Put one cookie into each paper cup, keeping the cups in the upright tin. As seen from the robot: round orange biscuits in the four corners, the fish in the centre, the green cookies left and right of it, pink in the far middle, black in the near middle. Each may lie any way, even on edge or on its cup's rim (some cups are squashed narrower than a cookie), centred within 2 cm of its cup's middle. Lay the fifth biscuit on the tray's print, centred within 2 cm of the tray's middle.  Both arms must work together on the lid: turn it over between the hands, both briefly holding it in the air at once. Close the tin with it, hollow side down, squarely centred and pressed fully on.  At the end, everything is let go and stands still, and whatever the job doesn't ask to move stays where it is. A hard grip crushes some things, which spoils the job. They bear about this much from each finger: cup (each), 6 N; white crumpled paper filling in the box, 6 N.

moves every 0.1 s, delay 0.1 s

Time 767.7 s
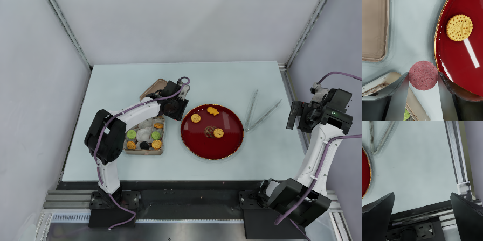C559 R605686350516582555596499473085 L485722389528584546588498452042

L447488489496482504490
L447489488496483504490
L448489488496485504490
L448490487496486504490
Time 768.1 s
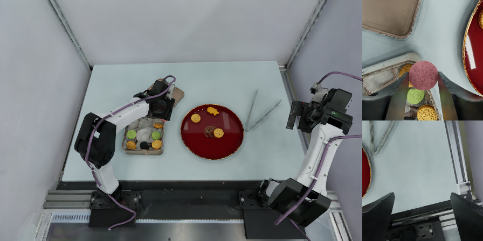C559 R605686350516582555596499473085 L471721388519587546594497467042

L449490487497490504490
L450491486498492503490
L464491488499496503490
L472498492
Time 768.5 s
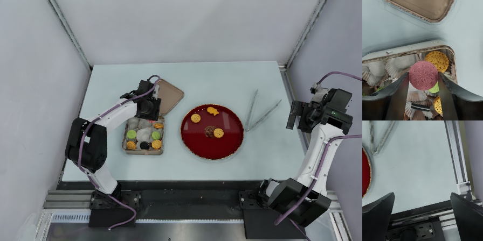C559 R605686350516582555596499473085 L456721386512588545598498479042

L479504496
L482508497500503502490
L488508502502502501490
L493505508503502501490
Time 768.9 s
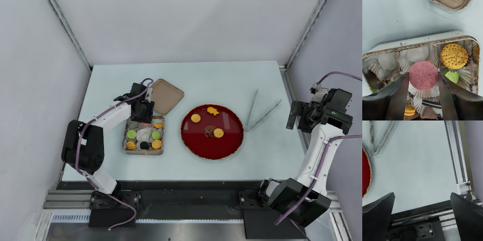C559 R605686350516582555596499473085 L449724384510590543598499480042

L499505509503502501490
L501505508503502501490
L500508506
L499508504
